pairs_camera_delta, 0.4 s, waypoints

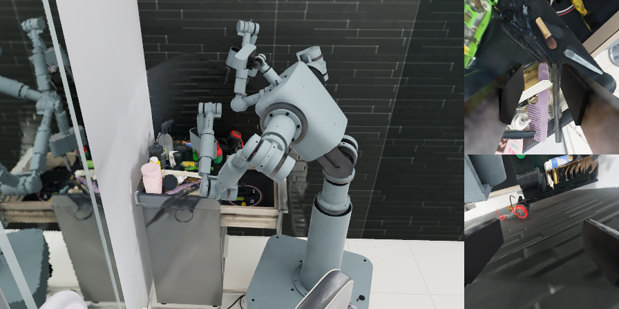R 15 -349 2066, -29 72 63, -89 -44 8, 88. L -126 61 1896, 0 82 57, 64 44 -63, 42. Camera 1233, 0 -83 -56

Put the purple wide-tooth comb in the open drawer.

R: position x=+0 y=+0 z=+0 rotation rx=+0.0 ry=-0.1 rz=+0.0 | L: position x=+10 y=+5 z=+10 rotation rx=+0.3 ry=+0.1 rz=-0.1 grip=-1
